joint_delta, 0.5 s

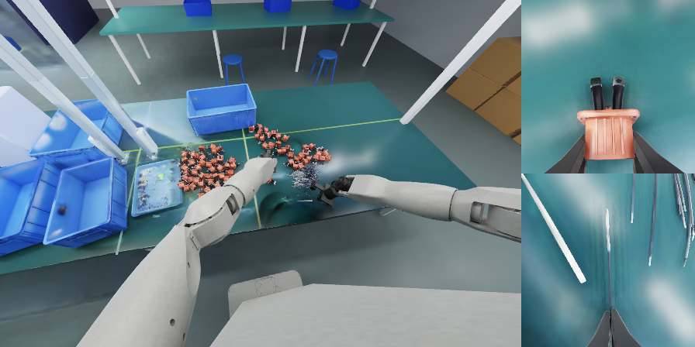R joints -44 -63 89 86 -44 -31 18, 473 -360 14, 17 21 -96, 79 -62 0, 1. L joints 51 -4 -78 -31 79 35 -21, 719 -121 28, 41 -14 -90, -31 -95 0, 32. Torso joints -182. Base. Head -12 57. Camera 170 45 852, 53 -12 -84, -20 -98 2

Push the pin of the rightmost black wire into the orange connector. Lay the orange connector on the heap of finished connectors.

R491511501496506441508499 L500500500500500500500468 B500500499
